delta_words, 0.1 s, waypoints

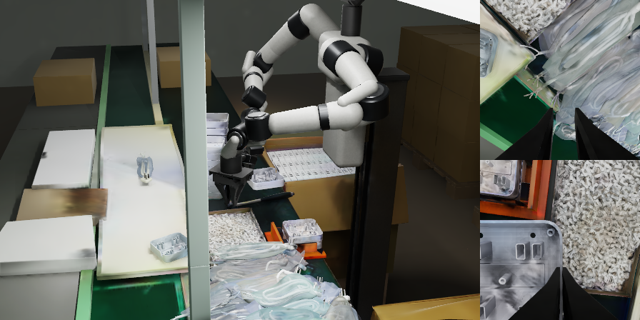R 29 759 1721, 11 94 -33, -95 0 -31, 2. L -23 702 1433, 0 100 0, 88 0 -48, 19. Camera 944, 0 38 93, 100 0 0

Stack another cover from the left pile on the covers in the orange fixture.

R right 23 down 16 near 31 cw 2 close 2 L near 1 tipaway 0 open 1
